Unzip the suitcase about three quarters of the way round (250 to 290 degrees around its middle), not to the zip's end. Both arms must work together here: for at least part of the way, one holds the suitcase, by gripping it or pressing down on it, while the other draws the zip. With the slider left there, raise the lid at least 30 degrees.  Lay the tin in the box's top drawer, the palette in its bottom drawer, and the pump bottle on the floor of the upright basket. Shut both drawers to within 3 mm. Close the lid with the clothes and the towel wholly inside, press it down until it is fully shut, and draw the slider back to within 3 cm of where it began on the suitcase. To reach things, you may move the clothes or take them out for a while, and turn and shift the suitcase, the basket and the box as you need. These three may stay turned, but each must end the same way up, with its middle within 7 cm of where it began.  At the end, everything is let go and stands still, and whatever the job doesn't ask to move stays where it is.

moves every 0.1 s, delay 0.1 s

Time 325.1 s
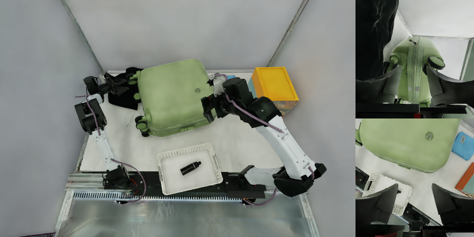C560 R533659352458567562583499556083 L417706430578510561509401505065

L492499492497491503516
L490498491497491503500
L490497493498492503500
L491497496499493503500
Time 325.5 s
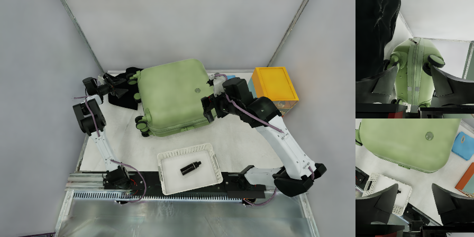C560 R533659352458567562583499556083 L416705428575513565511401507083

L493499498499495502500
L494502498498496502500
L495502498499496501500
L495502498498496501500
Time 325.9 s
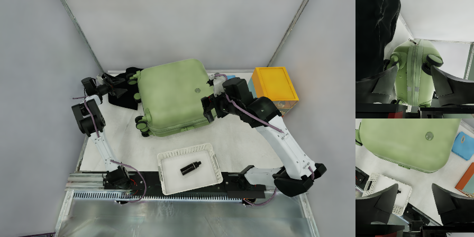C560 R533659352458567562583499556083 L415705428573514566512401507083

L495501498499497501500
L496498499
L498497500
hold
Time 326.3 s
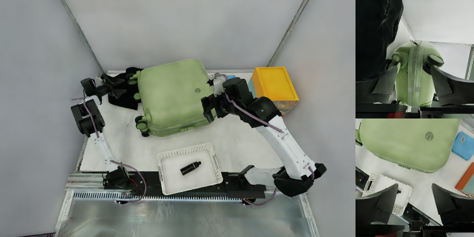C560 R533659352458567562583499556083 L414705428571515569513401508083

L501501499
L501503499
L501502499
L501502499
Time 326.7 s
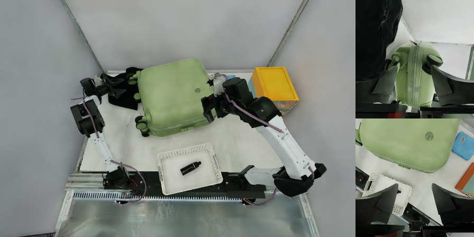C560 R533659352458567562583499556083 L414705428571515569513401508083

hold
hold
hold
hold
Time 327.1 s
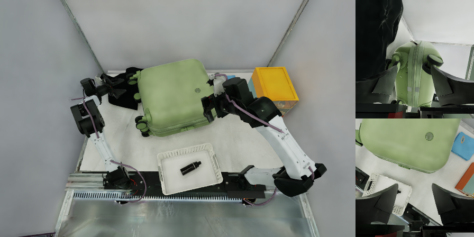C560 R533659352458566562583499556083 L414705427571515569513401508083

hold
hold
hold
hold
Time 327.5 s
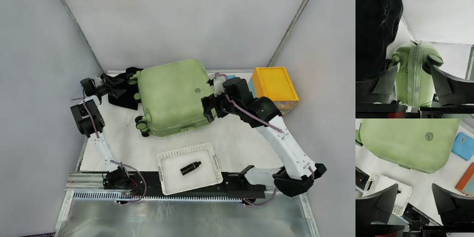C560 R533659352458566562583499556083 L414705427571515569513401508083

hold
hold
hold
hold
